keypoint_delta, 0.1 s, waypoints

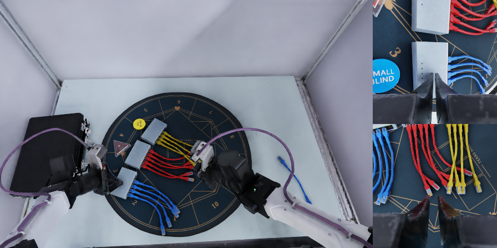R 52 729 214, -69 58 44, 54 0 84, 12. L -220 792 193, 58 66 49, 81 -51 -27, 0. Camera 837, 2 88 47, 100 -2 0

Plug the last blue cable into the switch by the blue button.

R563503499504503506512503511 L501507489491518488490517486
